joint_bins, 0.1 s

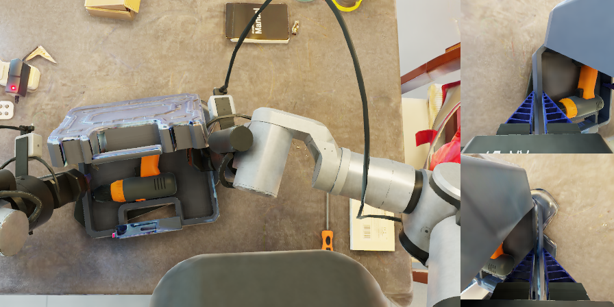R joints -48 -28 61 -100 -43 68 -22, 320 33 38, 20 35 -91, 10 -94 -33, 19. L joints 12 38 1 -118 49 68 70, 291 277 40, 39 -27 -88, 11 -93 34, 19. Camera 162 -5 1007, 17 -1 -99, -5 -100 0

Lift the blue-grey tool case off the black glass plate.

127 127 127 125 127 131 129 0 128 129 130 124 129 131 126 0
